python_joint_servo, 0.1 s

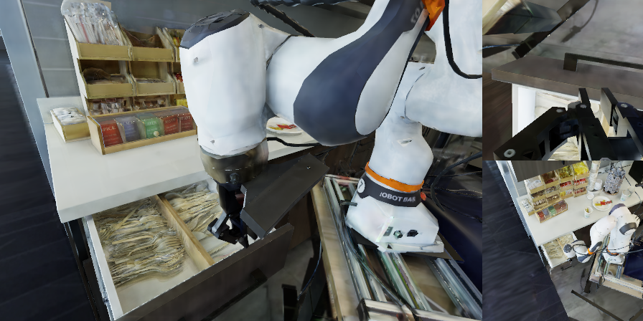R joints 27 -1 7 -150 -6 135 75, 307 196 44, -17 -19 -97, 58 77 -26, 19. Camera 301 515 361, 9 -89 -46, -98 -15 9
arm.servo_j([0.469, -0.016, 0.129, -2.616, -0.101, 2.354, 1.312])
arm.gripper.move(0.019)

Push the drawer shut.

arm.servo_j([0.517, 0.085, 0.171, -2.609, -0.238, 2.453, 1.563])
